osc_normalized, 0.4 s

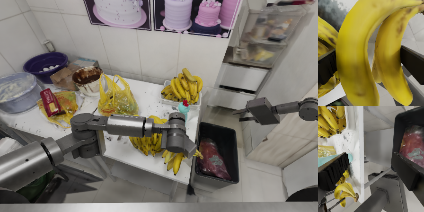R 581 -450 131, 36 59 -72, -18 -71 -68, 65. L 401 -103 97, 10 -13 -99, -77 -64 1, 78. Base. Camera 61 -1 807, 66 0 -75, -1 -100 0

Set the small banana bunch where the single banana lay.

[0.000, 0.000, 0.000, 0.000, 0.000, 0.000, -0.33, -0.005, -0.030, -0.031, -0.003, -0.020, -0.012, -0.56, 0.000, 0.000, 0.000]
